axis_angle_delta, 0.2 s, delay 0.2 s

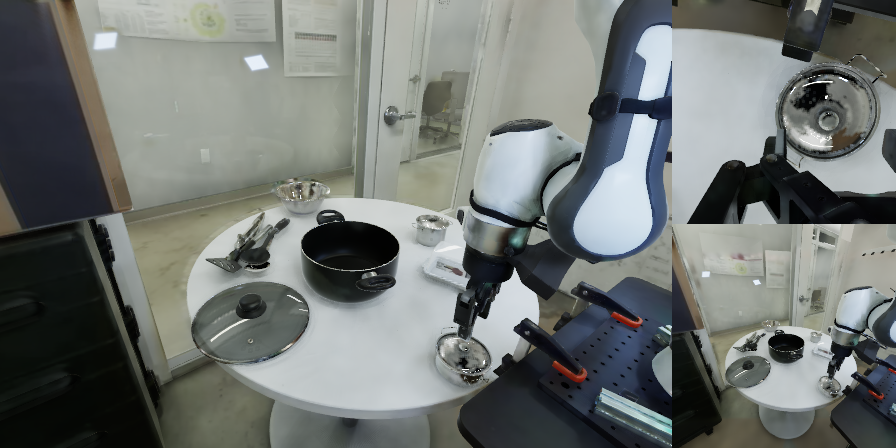R 274 118 103, -1 -1 -100, -20 98 -1, 69. Camera 45 569 520, 73 -51 -45, -56 -83 2

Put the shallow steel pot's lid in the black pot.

position: 0.2 0.3 -0.1; rotation: 0.48 -0.60 0.64 1.2; gripper: 6.8
